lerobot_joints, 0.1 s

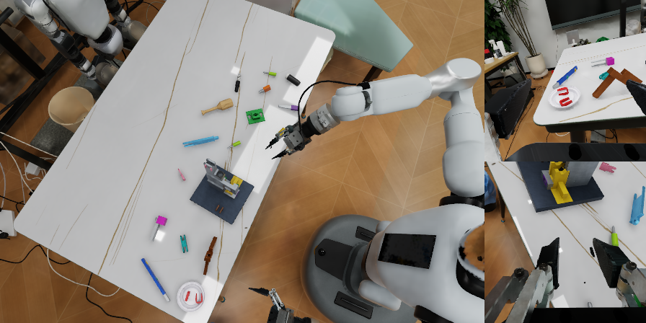R joints -19 14 -15 117 47 -37 -28, 509 -165 102, 52 53 -67, 83 -48 28, 40. L joints 106 -81 -48 -142 -7 8 0, 399 313 139, 100 9 -3, 8 -97 -24, 102. Camera 450 205 1100, 13 -28 -95, -91 -41 0
{"right_j1.pos": -18.5, "right_j2.pos": 14.4, "right_j3.pos": -14.9, "right_j4.pos": 116.9, "right_j5.pos": 46.5, "right_j6.pos": -36.8, "right_j7.pos": -27.8, "right_grip.pos": 39, "left_j1.pos": 106.2, "left_j2.pos": -81.0, "left_j3.pos": -47.9, "left_j4.pos": -141.9, "left_j5.pos": -6.5, "left_j6.pos": 8.2, "left_j7.pos": -0.4, "left_grip.pos": 100}

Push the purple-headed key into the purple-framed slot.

{"right_j1.pos": -25.0, "right_j2.pos": 3.5, "right_j3.pos": -12.7, "right_j4.pos": 117.2, "right_j5.pos": 63.2, "right_j6.pos": -32.7, "right_j7.pos": -17.4, "right_grip.pos": 39, "left_j1.pos": 106.2, "left_j2.pos": -81.0, "left_j3.pos": -47.9, "left_j4.pos": -141.9, "left_j5.pos": -6.5, "left_j6.pos": 8.2, "left_j7.pos": -0.4, "left_grip.pos": 100}
